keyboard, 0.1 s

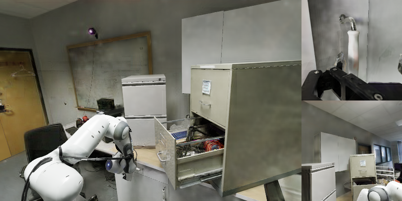R -194 888 1089, 37 68 63, -36 73 -58, 88. Camera 784, -1 23 97, 100 5 0

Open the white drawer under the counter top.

> d2 f5 w2
